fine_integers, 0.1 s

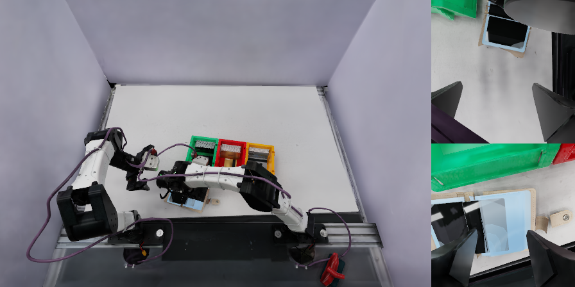R 153 94 44, 37 -18 -91, -34 -94 5, 62. L 183 254 137, -3 -68 -74, -100 4 0, 90. Camera -169 17 957, 52 -1 -86, 0 -100 1
15309,9449,4351,29144,-5008,6099,6163,18278,25357,13681,17427,-18192,6797,8954

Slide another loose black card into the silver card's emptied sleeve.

15048,8335,6260,29702,-4918,6474,6180,18280,25356,13688,17428,-18191,6799,8924
